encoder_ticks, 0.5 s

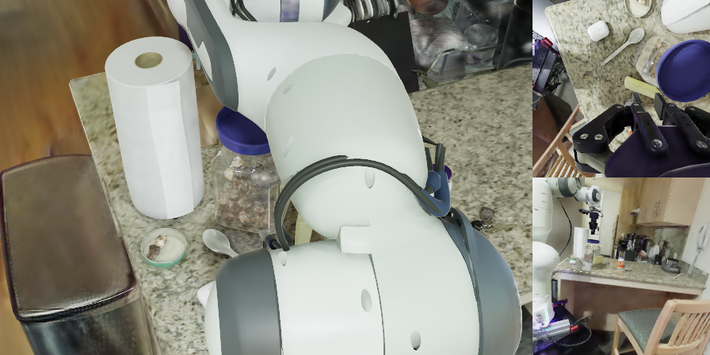R joints 4 2 25 -94 -1 96 88, 508 271 265, 1 -1 -100, 87 50 0, 24. Camera -206 -4 907, 66 27 -70, 38 -93 0
2093,2076,2332,983,2032,3144,3046,24

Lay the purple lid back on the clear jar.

2086,2063,2334,974,2043,3142,3032,24
